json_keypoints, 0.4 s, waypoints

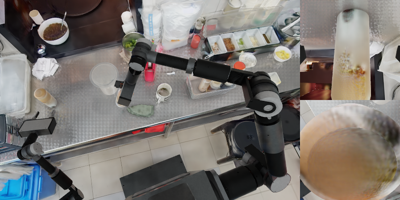R 552 7 351, 16 18 -97, 82 -58 2, 64. L 717 457 84, 80 -21 -56, 25 97 0, 82. Base. Camera 199 28 1157, 33 -13 -93, -35 -94 0
{"right": {"points": [532.9, -15.6, 467.5, 517.7, 30.7, 350.1, 586.2, -17.6, 352.1]}, "left": {"points": [620.3, 482.4, 150.6, 729.7, 506.5, 83.7, 704.0, 407.8, 83.9]}, "base": [0.0, 0.0, 0.000]}

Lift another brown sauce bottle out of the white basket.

{"right": {"points": [531.8, -13.0, 467.5, 532.8, 21.8, 350.6, 568.7, -3.5, 351.6]}, "left": {"points": [620.0, 482.2, 151.2, 729.0, 506.1, 83.8, 703.1, 407.4, 84.1]}, "base": [0.0, 0.0, 0.001]}
